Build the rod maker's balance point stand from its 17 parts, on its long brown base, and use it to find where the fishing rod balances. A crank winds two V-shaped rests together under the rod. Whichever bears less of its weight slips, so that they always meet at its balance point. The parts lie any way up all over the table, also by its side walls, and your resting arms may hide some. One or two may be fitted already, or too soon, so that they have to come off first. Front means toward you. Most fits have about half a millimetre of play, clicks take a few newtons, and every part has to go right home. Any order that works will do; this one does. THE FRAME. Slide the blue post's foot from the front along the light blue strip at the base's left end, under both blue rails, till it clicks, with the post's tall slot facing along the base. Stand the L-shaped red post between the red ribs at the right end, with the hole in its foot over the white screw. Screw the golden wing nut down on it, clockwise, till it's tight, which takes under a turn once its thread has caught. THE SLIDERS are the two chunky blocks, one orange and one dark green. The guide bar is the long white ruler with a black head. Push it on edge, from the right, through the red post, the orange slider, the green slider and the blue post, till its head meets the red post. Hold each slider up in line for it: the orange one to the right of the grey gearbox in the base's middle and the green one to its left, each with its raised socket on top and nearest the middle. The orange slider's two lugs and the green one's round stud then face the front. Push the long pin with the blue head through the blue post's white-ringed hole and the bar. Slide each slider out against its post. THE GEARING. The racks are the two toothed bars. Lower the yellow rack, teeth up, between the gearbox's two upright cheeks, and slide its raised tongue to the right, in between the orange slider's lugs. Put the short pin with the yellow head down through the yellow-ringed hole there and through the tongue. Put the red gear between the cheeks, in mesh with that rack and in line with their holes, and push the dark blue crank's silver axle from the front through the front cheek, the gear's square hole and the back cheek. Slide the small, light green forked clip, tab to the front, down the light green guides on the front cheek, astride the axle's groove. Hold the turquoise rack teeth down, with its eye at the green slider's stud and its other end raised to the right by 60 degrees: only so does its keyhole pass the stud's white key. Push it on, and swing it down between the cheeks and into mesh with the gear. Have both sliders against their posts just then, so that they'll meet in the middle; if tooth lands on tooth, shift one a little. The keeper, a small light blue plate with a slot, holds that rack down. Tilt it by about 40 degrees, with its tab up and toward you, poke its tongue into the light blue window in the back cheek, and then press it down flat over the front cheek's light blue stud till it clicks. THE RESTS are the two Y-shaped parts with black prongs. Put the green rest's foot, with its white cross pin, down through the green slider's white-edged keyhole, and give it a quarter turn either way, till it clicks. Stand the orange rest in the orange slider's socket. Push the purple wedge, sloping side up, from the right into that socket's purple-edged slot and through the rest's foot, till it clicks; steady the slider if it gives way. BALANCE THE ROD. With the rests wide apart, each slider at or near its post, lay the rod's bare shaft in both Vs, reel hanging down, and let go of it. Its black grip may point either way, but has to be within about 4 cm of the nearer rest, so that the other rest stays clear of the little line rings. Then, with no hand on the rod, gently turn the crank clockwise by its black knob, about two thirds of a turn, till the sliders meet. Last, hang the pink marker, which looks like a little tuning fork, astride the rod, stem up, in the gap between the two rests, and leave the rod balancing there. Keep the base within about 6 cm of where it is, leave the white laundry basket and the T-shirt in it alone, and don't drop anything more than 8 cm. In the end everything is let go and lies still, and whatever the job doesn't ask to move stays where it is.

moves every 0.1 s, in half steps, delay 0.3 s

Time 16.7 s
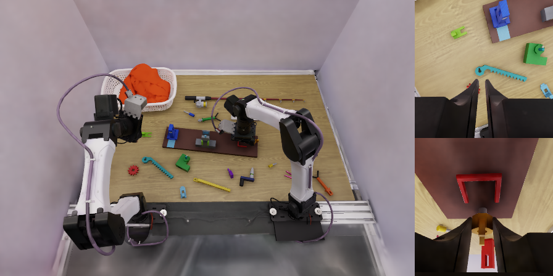C561 R551728371511599497507502600027 L439685357525577559592500462010

R500492500500438497490
R500492500499436496490
R500492500502436496490
R500492500502436496490
